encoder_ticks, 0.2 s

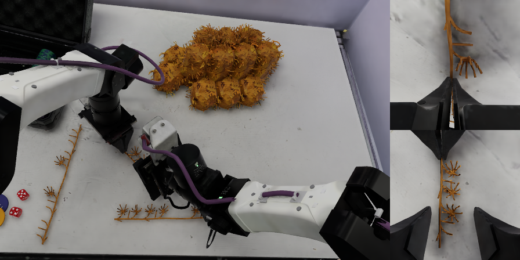R joints 49 97 35 28 7 4, 275 -10 39, 63 55 -55, 66 -75 1, 55. L joints -31 128 97 -60 0 -72, 334 65 17, -2 0 -100, 66 -75 -1, 3. Camera 3 1 717, 47 -14 -87, -5 -99 13
2603,3150,2445,2370,2125,2089,55,1691,3504,3154,1362,2051,1225,3

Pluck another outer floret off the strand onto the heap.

2605,3158,2443,2379,2126,2089,55,1691,3504,3154,1362,2051,1225,0
